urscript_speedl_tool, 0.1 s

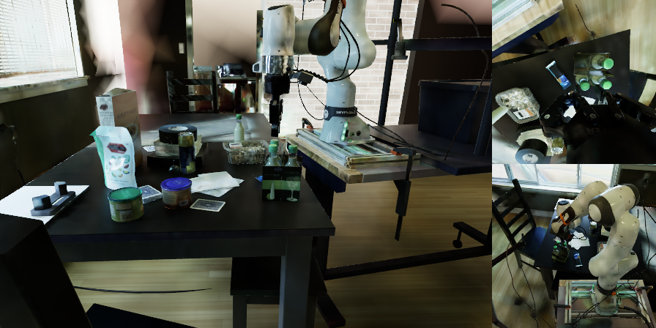R 90 209 939, 0 100 -1, -20 -1 -98, 44. Camera 402, 0 32 95, 100 0 0

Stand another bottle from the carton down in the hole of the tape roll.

speedl(in_tool([0.000, -0.005, 0.052, 0.00, 0.00, 0.00]), a=5)
rq_move(127)
